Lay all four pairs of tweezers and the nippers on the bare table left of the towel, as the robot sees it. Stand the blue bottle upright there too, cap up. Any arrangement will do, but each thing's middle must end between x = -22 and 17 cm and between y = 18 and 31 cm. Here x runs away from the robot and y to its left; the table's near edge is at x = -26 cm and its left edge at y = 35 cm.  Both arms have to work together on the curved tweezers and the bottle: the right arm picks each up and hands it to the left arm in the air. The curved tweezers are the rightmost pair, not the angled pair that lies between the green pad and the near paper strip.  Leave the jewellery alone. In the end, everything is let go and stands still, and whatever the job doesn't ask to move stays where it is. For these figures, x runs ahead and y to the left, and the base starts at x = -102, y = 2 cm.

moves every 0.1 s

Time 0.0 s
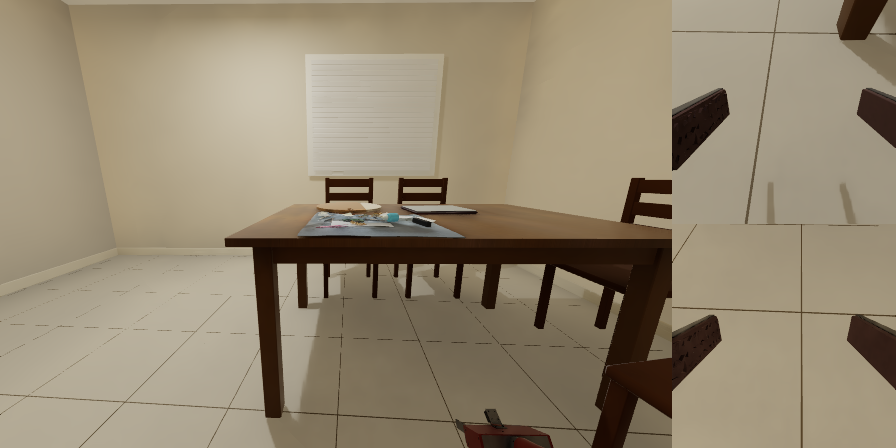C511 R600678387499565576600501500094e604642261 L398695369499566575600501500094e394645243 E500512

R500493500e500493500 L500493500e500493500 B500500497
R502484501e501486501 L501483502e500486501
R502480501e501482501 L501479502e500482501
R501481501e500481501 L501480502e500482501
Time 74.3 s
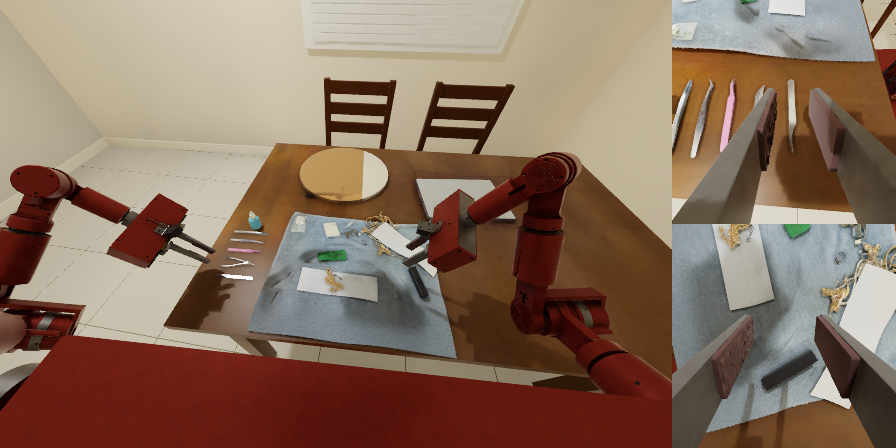C548 R545623333461591515536500593044e592609290 L417630338569572492489500401023e351606287 E506549

hold
hold
hold
hold
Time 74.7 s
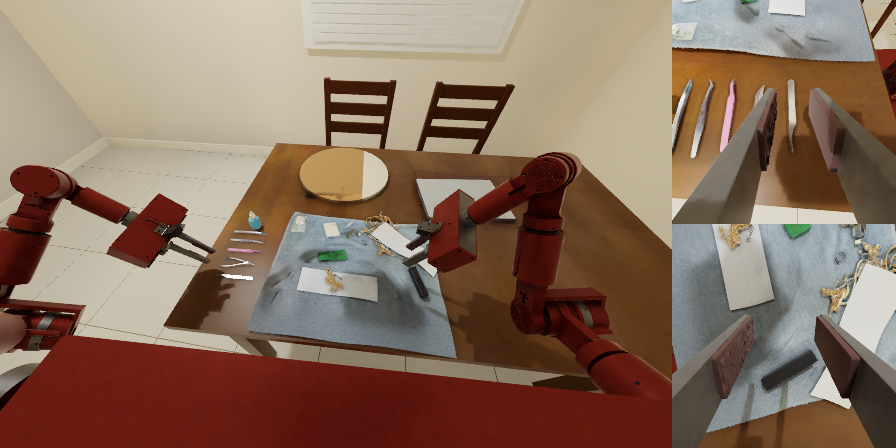C548 R545623333461591515536500593044e592609290 L417630338569572492489500401023e351606287 E506549

done
